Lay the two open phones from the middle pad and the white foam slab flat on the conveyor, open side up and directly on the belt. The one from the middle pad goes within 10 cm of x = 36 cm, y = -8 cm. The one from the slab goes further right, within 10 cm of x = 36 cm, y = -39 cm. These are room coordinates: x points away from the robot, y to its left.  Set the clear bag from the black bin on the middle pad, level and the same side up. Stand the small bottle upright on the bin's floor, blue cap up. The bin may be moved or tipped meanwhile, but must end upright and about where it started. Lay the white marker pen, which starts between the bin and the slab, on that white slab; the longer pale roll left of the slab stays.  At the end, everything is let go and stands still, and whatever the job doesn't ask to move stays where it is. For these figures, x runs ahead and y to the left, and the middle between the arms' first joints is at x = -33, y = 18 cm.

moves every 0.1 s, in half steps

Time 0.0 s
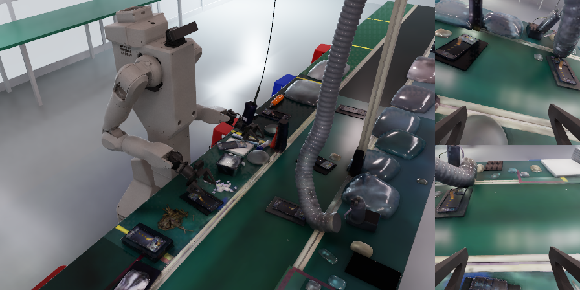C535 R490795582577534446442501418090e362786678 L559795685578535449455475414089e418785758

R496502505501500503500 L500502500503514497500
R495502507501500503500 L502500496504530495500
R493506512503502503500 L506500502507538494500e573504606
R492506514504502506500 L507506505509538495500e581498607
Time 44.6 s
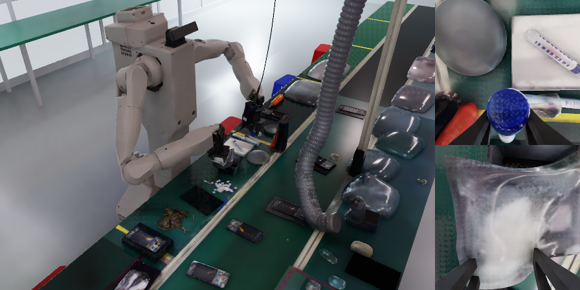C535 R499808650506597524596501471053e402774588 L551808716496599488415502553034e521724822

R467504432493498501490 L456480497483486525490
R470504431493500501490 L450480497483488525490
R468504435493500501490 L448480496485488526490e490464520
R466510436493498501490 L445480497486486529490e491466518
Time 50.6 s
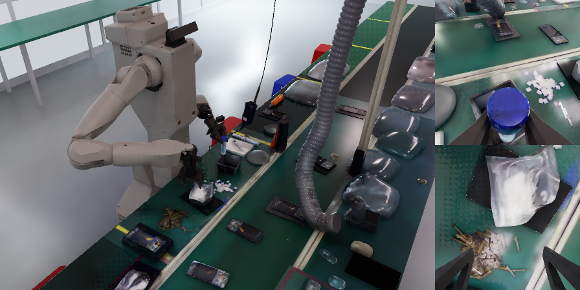C535 R467801593504599515596500473077e360734564 L509791672554546430421498438033e432767809

L541502443495500496490
L541504443495500496490
L531524450495500496490
L525540460
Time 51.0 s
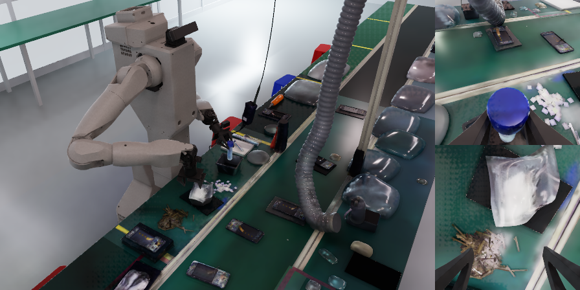C535 R467801593504599516596500473077e360734564 L517794662556542429421499438033e438776799

L513558479
L504566491
L500562500
L500556500
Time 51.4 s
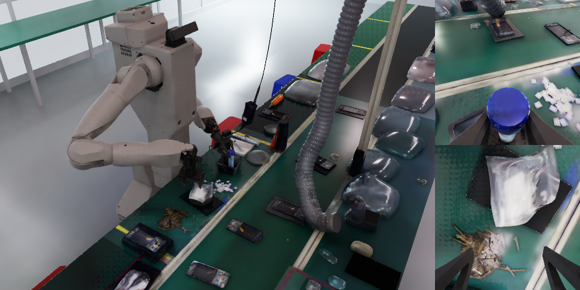C535 R467801593504599516596500473077e360734564 L518807661556543429422499438033e439778797

L498538499
L499524497
L500508496498500499524
L499502497498500499524
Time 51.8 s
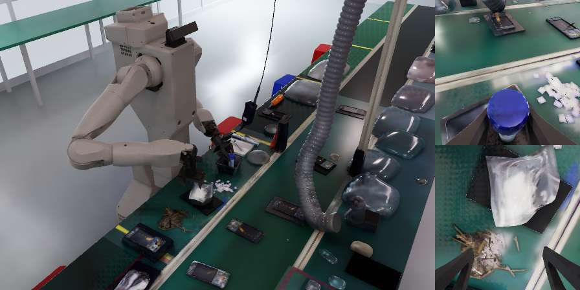C535 R467801593504599516596500473077e360734564 L518811661556542429422499438045e439778797

L499500497498500499519
hold
hold
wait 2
L497476503503500503500
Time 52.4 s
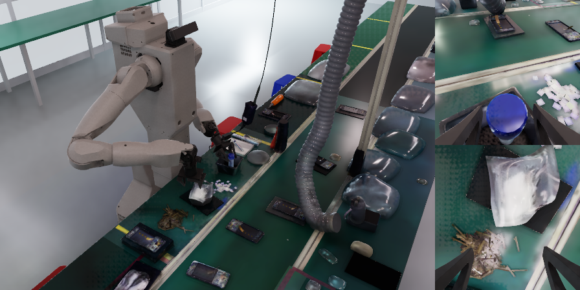C535 R467801593504599516596500473077e360734564 L518811661556542429422499438055e438778797

L496452505507500505500
L493418506510500508500
L494404510513500512500
L494410510511500511500
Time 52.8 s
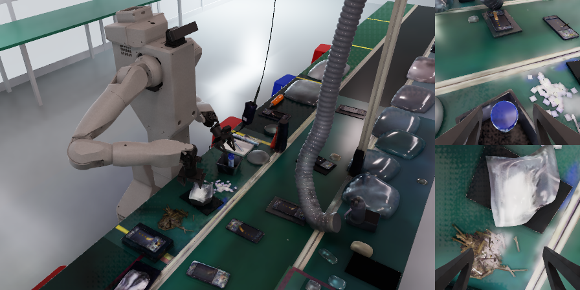C535 R467801593504599516596500473077e360734564 L516797662552552432421499439055e438778796

L495424507510500508500
L499456502505498504500
L503482499
hold
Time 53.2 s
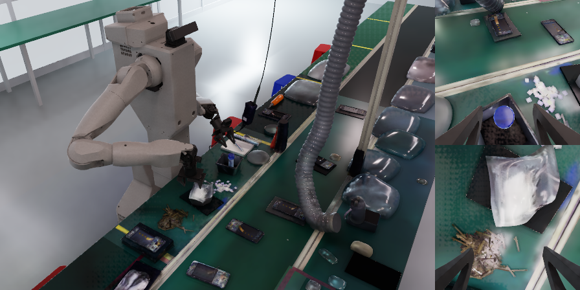C535 R467801593504599516596500473077e360734564 L515789662551555434421499438055e438780793

hold
hold
hold
hold
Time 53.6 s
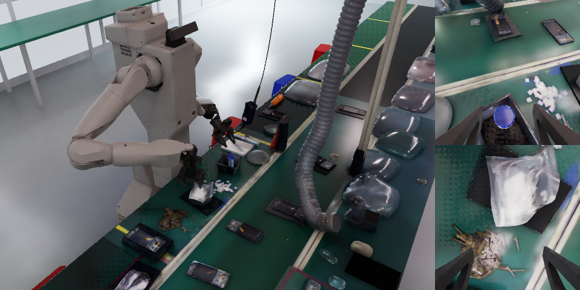C535 R467801593504599516596500473077e360734564 L515789663551555434421499438055e438780793

hold
hold
hold
hold
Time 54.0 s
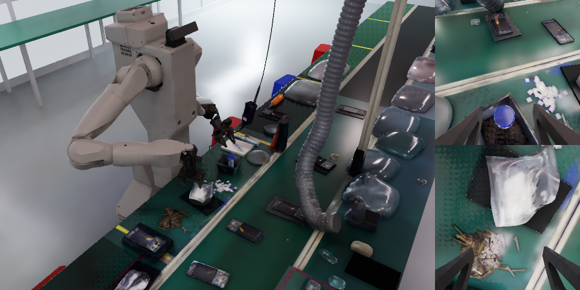C535 R467801593504599516596500473077e360734564 L515789663551556434421499438055e438780793

hold
hold
hold
hold
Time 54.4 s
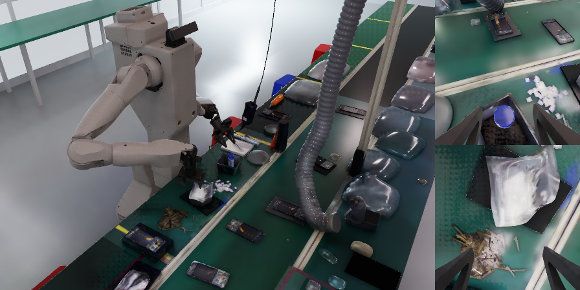C535 R467801593504599516596500473077e360734564 L515789663551556434421499438055e438780793

done
